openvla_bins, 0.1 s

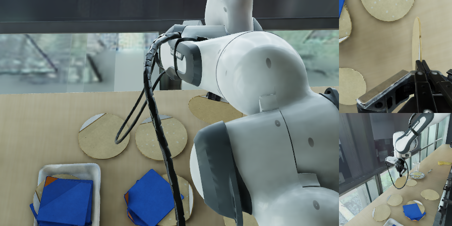R 110 -41 1265, -1 53 85, 27 -81 51, 3. Camera 1211, 0 -53 -85

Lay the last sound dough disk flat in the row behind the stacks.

128 128 127 128 128 128 9
